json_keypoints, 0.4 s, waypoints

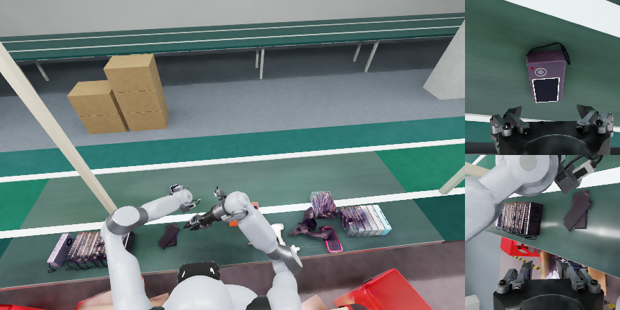R 412 112 295, 2 77 -64, 10 -63 -77, 40. L 757 225 116, 65 27 -71, -36 93 3, 90. Camera -112 -68 1282, 70 -5 -71, -9 -100 -2
{"right": {"points": [409.1, 19.3, 371.6, 408.8, 130.8, 318.2, 414.7, 93.1, 272.5]}, "left": {"points": [679.0, 191.7, 201.1, 737.7, 275.7, 118.1, 776.6, 173.4, 114.3]}}

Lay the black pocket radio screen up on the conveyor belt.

{"done": true}
